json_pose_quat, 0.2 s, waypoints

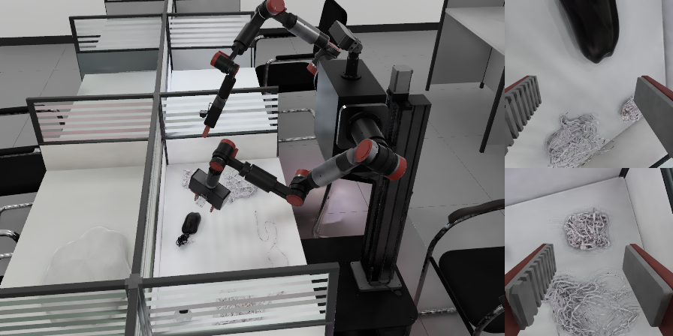R 495 -216 246, 40 -10 -91, -26 -97 -1, 46. L 518 77 112, 17 -45 -88, 76 -50 41, 64. Camera 500 1558 1275, -9 -82 -56, -99 11 0
{"right": {"position": [0.495, -0.216, 0.246], "rotation": [0.022, 0.969, -0.129, 0.207], "gripper": 0.046}, "left": {"position": [0.518, 0.077, 0.112], "rotation": [0.247, 0.867, 0.432, -0.024], "gripper": 0.064}}

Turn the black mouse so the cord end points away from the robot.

{"right": {"position": [0.496, -0.216, 0.246], "rotation": [0.022, 0.969, -0.130, 0.207]}, "left": {"position": [0.535, 0.093, 0.114], "rotation": [0.229, 0.823, 0.518, -0.042], "gripper": 0.070}}
